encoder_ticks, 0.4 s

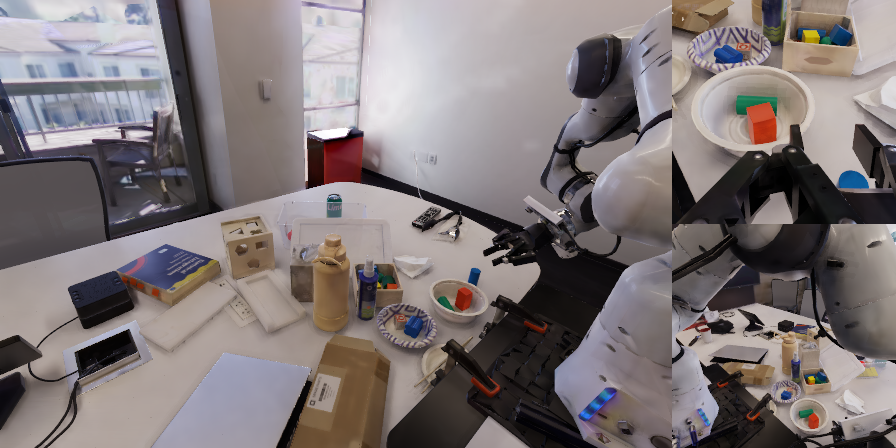R joints -54 51 -15 -107 59 96 10, 326 -332 135, 50 74 -46, 84 -55 4, 42. Camera 50 533 655, 65 -60 -47, -67 -74 2
1433,2629,1872,833,2717,3141,2165,42

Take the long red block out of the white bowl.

1546,2564,1861,739,2638,3261,2118,42
